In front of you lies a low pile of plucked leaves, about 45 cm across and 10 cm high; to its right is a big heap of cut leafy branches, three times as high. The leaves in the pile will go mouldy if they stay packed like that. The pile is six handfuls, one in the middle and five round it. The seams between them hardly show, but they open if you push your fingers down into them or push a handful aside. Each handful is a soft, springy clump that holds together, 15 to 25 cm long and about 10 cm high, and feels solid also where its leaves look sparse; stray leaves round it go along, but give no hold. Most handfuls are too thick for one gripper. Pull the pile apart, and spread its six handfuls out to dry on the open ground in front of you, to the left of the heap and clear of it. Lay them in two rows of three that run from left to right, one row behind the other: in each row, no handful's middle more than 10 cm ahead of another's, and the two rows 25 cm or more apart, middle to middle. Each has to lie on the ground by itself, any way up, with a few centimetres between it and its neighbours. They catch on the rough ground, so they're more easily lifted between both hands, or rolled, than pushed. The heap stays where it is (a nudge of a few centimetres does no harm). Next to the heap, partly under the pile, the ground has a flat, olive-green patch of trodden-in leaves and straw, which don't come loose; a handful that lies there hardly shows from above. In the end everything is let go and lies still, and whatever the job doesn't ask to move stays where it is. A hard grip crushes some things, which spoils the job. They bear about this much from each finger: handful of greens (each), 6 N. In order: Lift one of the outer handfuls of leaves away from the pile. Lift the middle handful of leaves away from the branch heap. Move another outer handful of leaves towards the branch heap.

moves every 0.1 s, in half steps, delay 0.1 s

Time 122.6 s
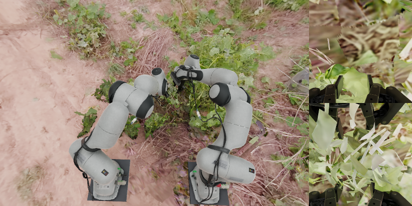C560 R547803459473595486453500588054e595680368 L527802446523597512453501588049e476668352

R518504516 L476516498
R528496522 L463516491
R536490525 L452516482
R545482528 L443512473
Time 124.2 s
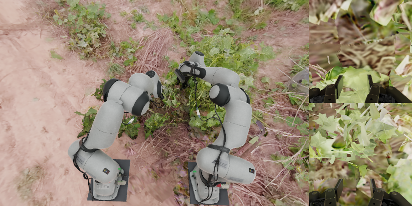C560 R555800464472595485451500587054e596684368 L517803442524596513452500588049e471663353

R496500498 L505504506
R496500498 L503502506
R496500498 L503502506
R496500498 L503502506
L503502506
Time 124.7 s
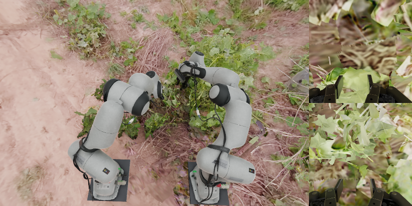C560 R554800464472595485451500587054e596684369 L517803441524596513453500588049e471663353

L503502506
L503502506
L503502506
L503502506
L503504506
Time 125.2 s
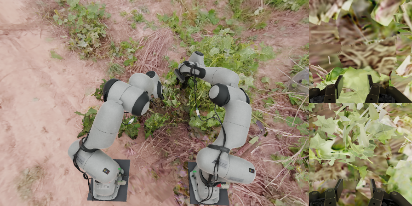C560 R554800464472595485451500587054e596684369 L517803441524596513453500588049e471663353

L502504504
L500506502
L500506502
L498504502
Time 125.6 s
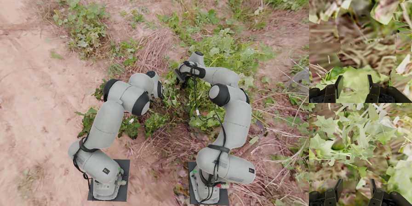C560 R554800464472595485451500587054e596684369 L518803442524596513453500588049e471663353

hold
hold
hold
hold
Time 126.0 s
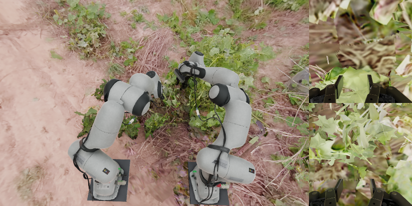C560 R554800464472595485451500587054e596684369 L518804442524596513453500588049e471664353

hold
R502486500 L495490494
R502472500 L491482491
R500448500 L481466486
R500426498 L474448480
R499408494 L461420469
R499398490 L452398456
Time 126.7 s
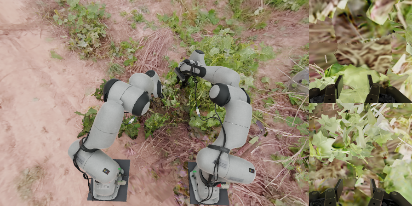C560 R554796465472595486451499587054e596681368 L516801444524596514452499588049e470662352

R499398484 L443378443
R498402482 L436368436
R500410480 L436370432496504502500
R500418480 L437378431496506502500
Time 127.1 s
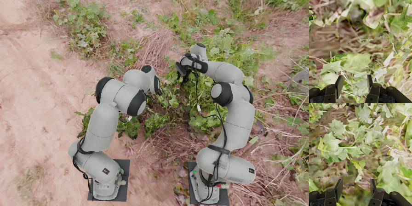C560 R553782466473595486451499587054e595674366 L511786442525596515451499587049e466652346

R500432480 L444402437496506504500
R500446482 L453424442496506504500
R500464482 L463456451497504506500
R501478484 L472480458497504506500
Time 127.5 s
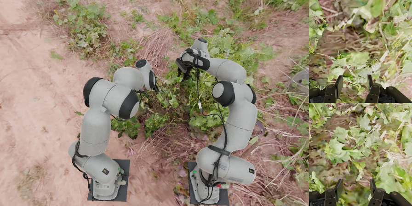C560 R553773465473595486451499587054e595670364 L506772438526595514452500587049e461642338

R501486486 L479494466497502506500
R501490486 L483500471497502506500
R501490488 L484498475499502506500
R501488488 L484496477
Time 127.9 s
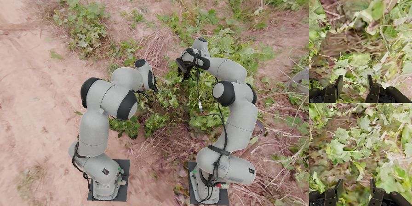C560 R553772465473595485451499587054e595669363 L505770436526596514452500588049e459640336

R501488490 L486494479
R503490492 L490492483
R501494494 L495492490
L498494496
